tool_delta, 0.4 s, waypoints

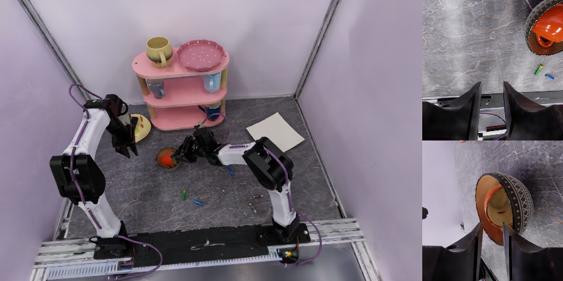R -162 843 508, -79 48 37, 53 85 2, 25. L -327 765 475, 13 99 6, 97 -14 22, 26. Camera 925, -1 82 57, 100 1 0

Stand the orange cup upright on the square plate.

R500488538504500499499 L500500501500500500501
